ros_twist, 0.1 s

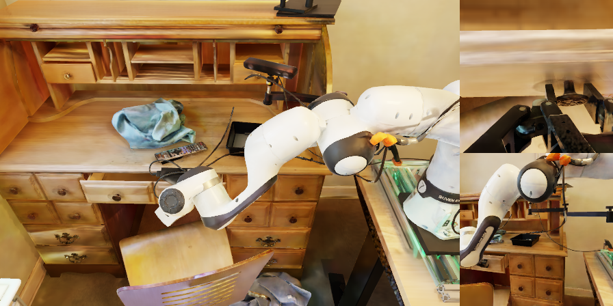R 736 -146 -99, 2 -68 -73, -100 -3 0, 33. Camera 557 660 788, 3 -77 -63, -100 -4 0

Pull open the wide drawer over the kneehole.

twist: {linear: {x: -0.004, y: 0.121, z: 0.002}, angular: {x: 0.22, y: -0.02, z: -0.01}}
gripper: {position: 0.000}
